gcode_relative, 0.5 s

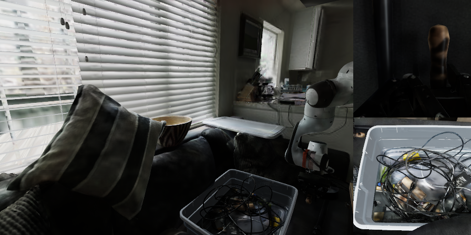R 247 -478 -279, -1 0 -100, 100 -3 -1, 42. Camera 221 693 415, 66 -72 -21, -74 -67 -3

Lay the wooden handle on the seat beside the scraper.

G91 G1 X10.3 Y-0.5 Z86.7 A0.0 B-0.2 C-3.6 S53.7
